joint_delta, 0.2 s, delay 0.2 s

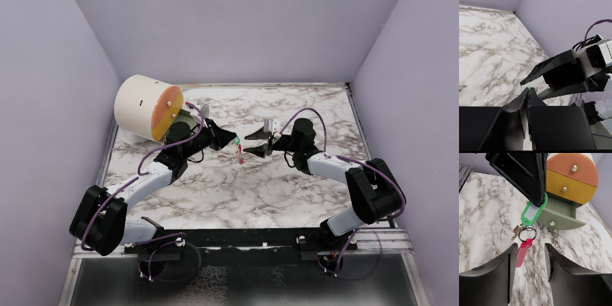R joints 23 88 39 44 -59 -18, 298 -26 201, 14 99 -4, 96 -12 24, 41. L joints -31 75 39 32 23 -36, 305 31 250, 59 -80 -6, -62 -50 61, 2. Camera -173 44 954, 50 -1 -87, -2 -100 0

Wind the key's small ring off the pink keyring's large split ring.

R493524483579537765501 L376462491455232681498
